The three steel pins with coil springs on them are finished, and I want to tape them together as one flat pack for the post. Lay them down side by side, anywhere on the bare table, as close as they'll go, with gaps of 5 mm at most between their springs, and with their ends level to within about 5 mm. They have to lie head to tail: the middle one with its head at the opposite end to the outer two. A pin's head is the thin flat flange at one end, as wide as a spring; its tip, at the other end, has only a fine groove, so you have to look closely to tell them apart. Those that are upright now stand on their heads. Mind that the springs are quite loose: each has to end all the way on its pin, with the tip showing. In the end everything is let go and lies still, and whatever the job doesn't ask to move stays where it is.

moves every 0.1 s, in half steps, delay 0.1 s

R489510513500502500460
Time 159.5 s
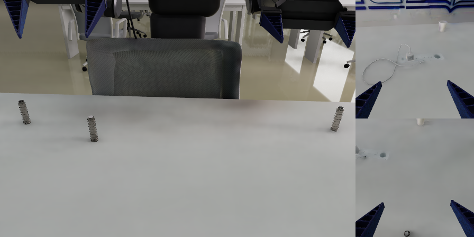C529 R449525365511558419401498485104e441520470 L557527364484527405401498516104e574519495

R479522523500502500460
R457544549502506500460e453494579
R438560568504508500476e441484612
R431572582506508500489
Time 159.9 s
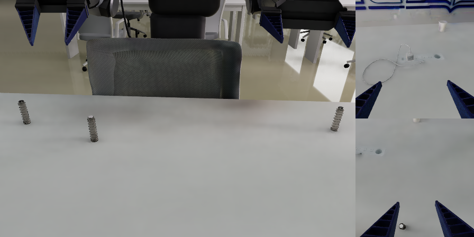C529 R445529370510558419401499487057e436520479 L557527364484527405401498516104e574519495

R427572585504510500500
R423574587504510500500e469448624
R421576587504510500500e463438612
R423578587506510502500
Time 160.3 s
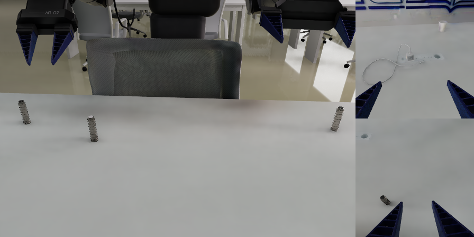C529 R428545388505559419400500494046e430512507 L557527364484527405401498516104e574519495

R427578586506510500500
R434572576504508500500
R440568568504508500500
R461548546504506500500
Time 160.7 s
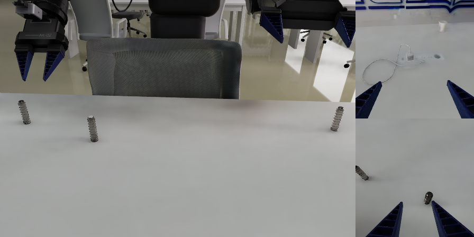C529 R414559404500560420400500499046e427501521 L557527364484527405401498516104e574519495

R476534531
R493514510
R498506506
hold
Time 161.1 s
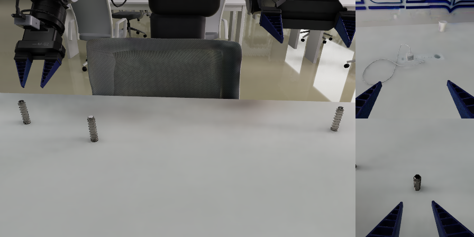C529 R410565409499562421400500501046e426498524 L557527364484527405401498516104e574519495

hold
R500506492500502500494
R499512484500502500494
R498524466
R497534454
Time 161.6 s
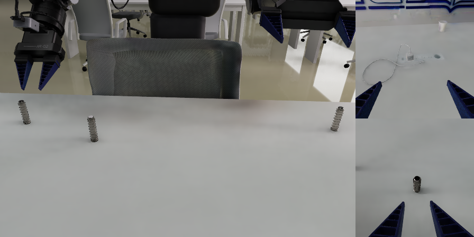C529 R410567407498562421400499502041e426500522 L557527364484527405401498516104e574519495

R497534454500500498486
R498530460500500498486
R498524470500498500493
R501520476
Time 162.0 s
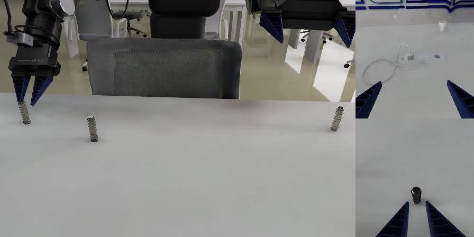C529 R409573398499562421400500502028e425506514 L557527364484527405401498516104e574519495

R501514484
R501510490
R500504494
R500502498
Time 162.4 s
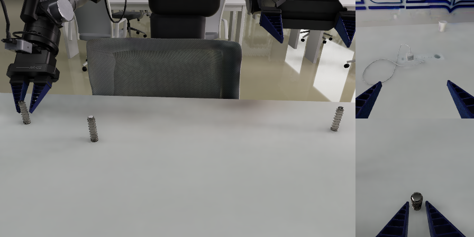C529 R409576396499562421400500501028e424508511 L557527364484527405401498516104e574519495

hold
hold
R502500498500500500495
R502500498500500500495
R500500498500500500492
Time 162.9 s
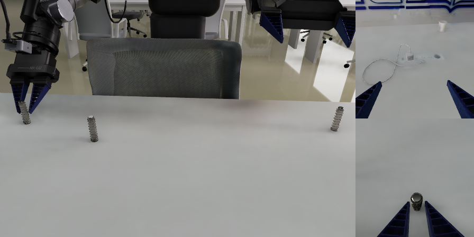C529 R409576395499562421400500501024e424508510 L557527364484527405401498516104e574519495

R500500500500500500492
R500500500500500500492
R500500500500500500492
R500500500500500500493
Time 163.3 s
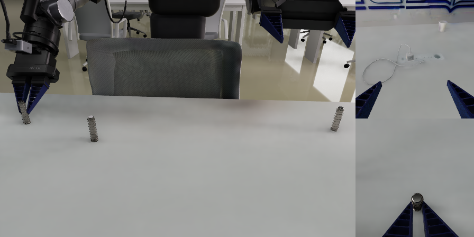C529 R409576395499562421400500501016e424508510 L557527364484527405401498516104e574519495

R500500500500500500495
R500500500500500500495
R500500498508498500506
R500500498516494499500
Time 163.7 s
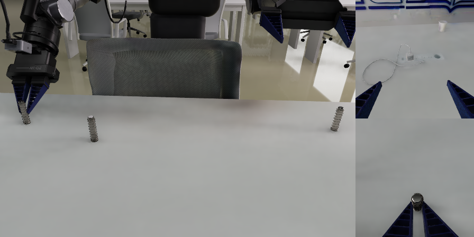C529 R409576395499562421400500501016e424508510 L557527364484527405401498516104e574519495

R497496490524490503500
R499496488532486502500
R501494482542482503500
R501498482548482505500
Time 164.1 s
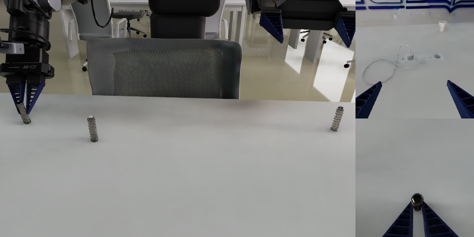C529 R409576394505578438400500493016e416508499 L557527364484527405401498516104e574519495

R505498478551480509500
R507502480553478509500
R509502479553478511500
R509504479553478515500
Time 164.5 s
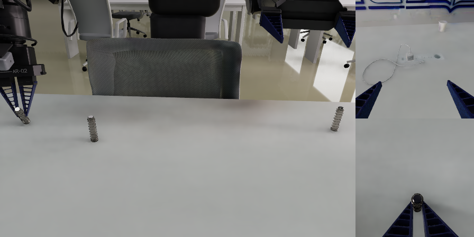C529 R410577391506596474403500478016e406505471 L557527364484527405401498516104e574519495

R511506481539478512500
R509506483525480509500
R510512491512482505500
R513512489502480502500
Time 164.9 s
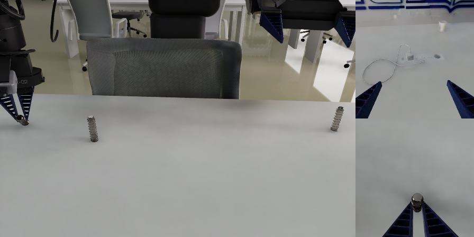C529 R412578388500600499407500463016e409500449 L557527364484527405401498516104e574519495

R512514495500480500500
R512512495500482500500e496490492
R512512497500486500500e494490492
R508510500502486500500
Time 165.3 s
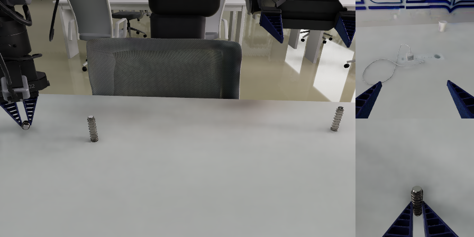C529 R414580387500600499413499450016e410499447 L557527364484527405401498516104e574519495

R508508500502488498500
R506508500500492498500
R506506500
R504504502
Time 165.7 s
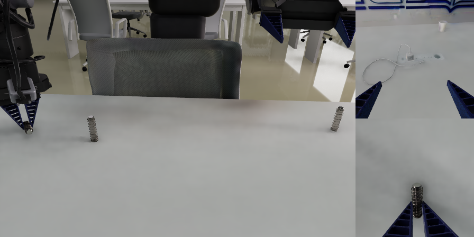C529 R415581386500600500417500444016e410499446 L557527364484527405401498516104e574519495

R504504504
R504504502
R502504502
R502504502
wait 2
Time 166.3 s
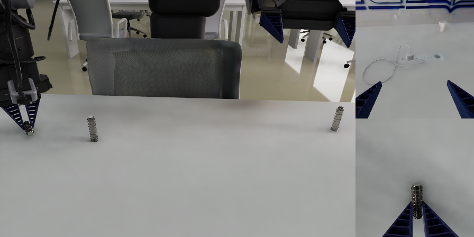C529 R415582386500600500417500444016e410499446 L557527364484527405401498516104e574519495

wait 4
R500490502502500502490
R500480502
R500456496502500504490
R497438490504500506490
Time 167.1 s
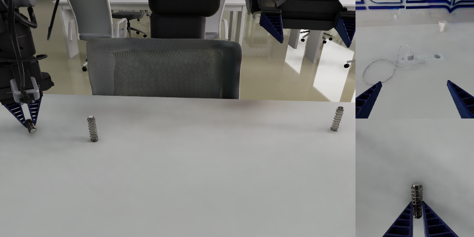C529 R416580388499600503417501444016e410498445 L557527364484527405401498516104e574519495

R503430488506498508490
R507430490509498510490e492460462
R528436494517494515490e514456439
R542442499526488525490
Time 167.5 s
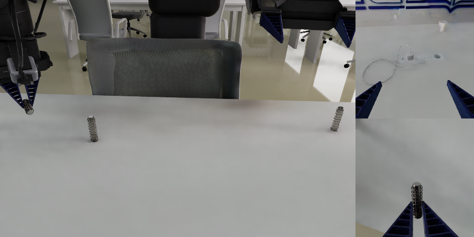C529 R417567388493599511418501443016e410492439 L557527364484527405401498516104e574519495

R572454502525482523490
R584462501523480519490
R594476504513478513490
R606486504502476506490
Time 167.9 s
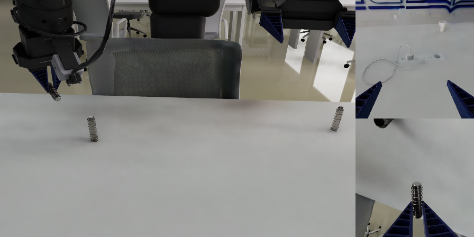C529 R434559390478594527425502434016e422484423 L557527364484527405401498516104e574519495

R619492509498472500490
R623492509494472496490
R625494509494472496490
R625494509496474496490e581486477
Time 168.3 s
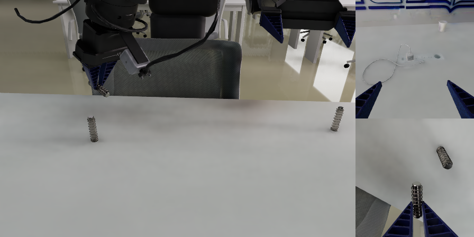C529 R459559393474594522439501421016e435483418 L557527364484527405401498516104e574519495

R621498507496474496490e585482481
R610502503494476498490
R598522504494480494490
R584538503491482490490
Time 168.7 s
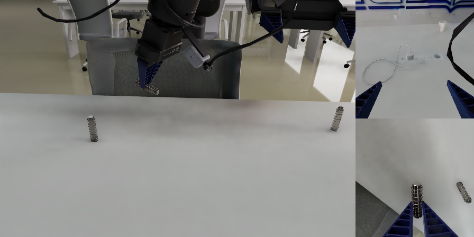C529 R485560396474595515454501411016e452482416 L557527364484527405401498516104e574519495

R566550502493486490490e542500505
R560558502495488490490e541500508
R539554490494494494490
R517528491
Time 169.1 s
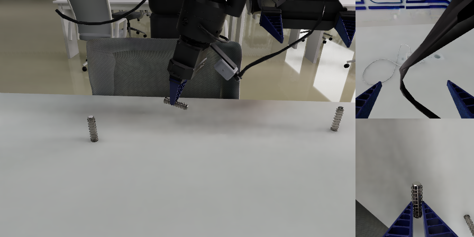C529 R499572398480598509464501407016e462484417 L557527364484527405401498516104e574519495

R500506492
R500498494
R502496494
R500496494
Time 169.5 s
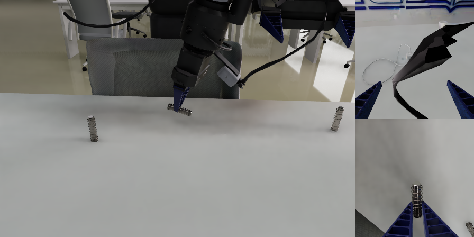C529 R500574397481598509463501407016e465485418 L557527364484527405401498516104e574519495

R500496494
R500496496
R502498496
R500498498
hold
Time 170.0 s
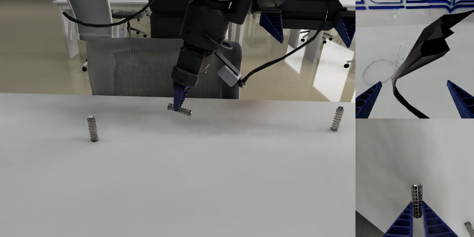C529 R500574397481598508463500407016e465484418 L557527364484527405401498516104e574519495

hold
hold
hold
R500508498
R498518498
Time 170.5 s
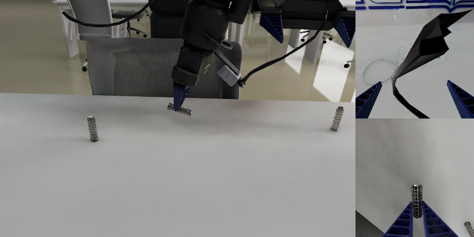C529 R500574396481598508464500407016e464485418 L557527364484527405401498516104e574519495

R498530500498498494490
R496540500495498488490
R494532502495498486490
R496524506495500484490
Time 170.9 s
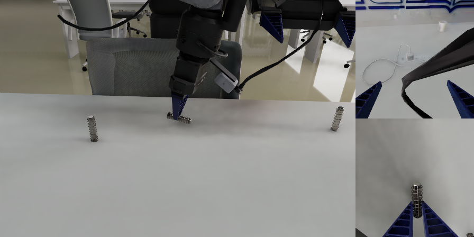C529 R500580395486599505464499407016e461487419 L557527364484527405401498516104e574519495

R498514506497500490490
R498508508500498496490e484496495
R500504506e494492494
R498502504
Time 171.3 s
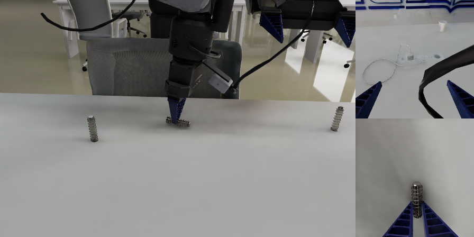C529 R500582396492600502464499407016e455488419 L557527364484527405401498516104e574519495

R498502504
R498502504
R498502504
R500502502
hold
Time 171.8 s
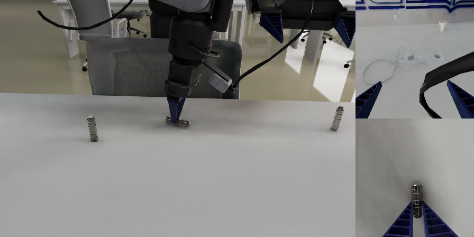C529 R499582396492600502465499406016e455487418 L557527364484527405401498516104e574519495

hold
hold
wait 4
R500502502500500500521
R500502502500500500521
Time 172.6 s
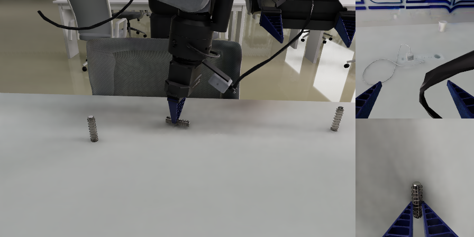C529 R499582396492600502465499406018e455487418 L557527364484527405401498516104e574519495

R500502502500500500515
hold
hold
hold
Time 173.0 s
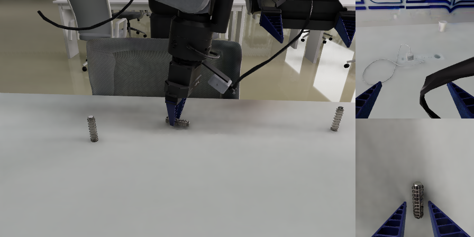C529 R499582396492600503465500406036e455487418 L557527364484527405401498516104e574519495

hold
R500494500
R500490500
R498472496500502500500
R498458496498504500500 Le532492498
R489452491492520506510 Le538492498
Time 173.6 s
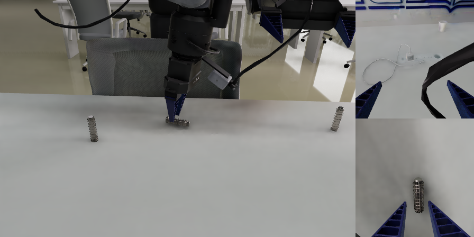C529 R499579396492600502463499407036e454486418 L558527364484527405401497516104e574519495

R481452491489536513510
R471462484479554517505 L510508507502500500460
R463472480473568520500 L521520517506498500460
R459480482469568518500 L544542537512496497460
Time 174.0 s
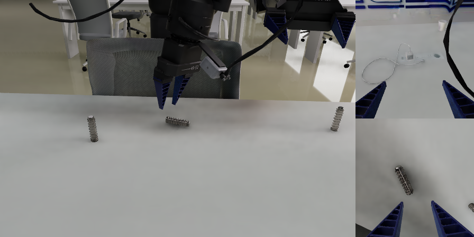C529 R494571394481598495435484426045e453483416 L558528365484528405401497516080e579517496

R459486480465568516500 L559556551518494497475e557464543
R459492484463568514500 L570566558520492497488e559458545
R457496487461568514500e510492495 L568566560520494497500
R457496487459564510500e508488494 L572572562522492497500
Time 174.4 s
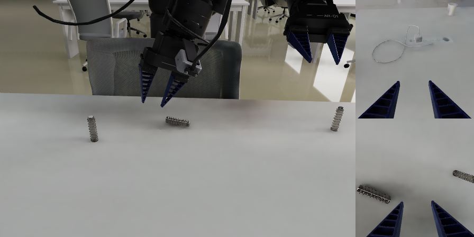C529 R485568391464592484411461477045e454484417 L570539375488540409401497512047e586511504

R457490479453562511500 L574570562520492495500
R455490483450562509500 L572570562520492497500
R457496487450560505500 L572570562520492497500
R457496487446556503500e500500500 L563562554518492497500
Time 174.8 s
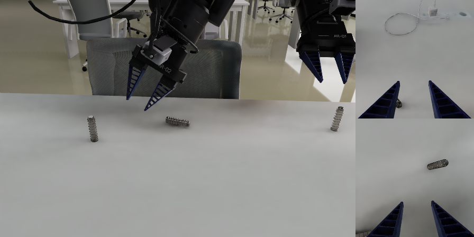C529 R476567387448581473417459537045e455484417 L585554388494552415400498506047e592504511

R457494487444554501500e504498500 L557556549518492495500
R459488480442548501500 L540538534512496497500
R461490486444546499500 L527524522508498500500
R470496494460532498500 L515512509
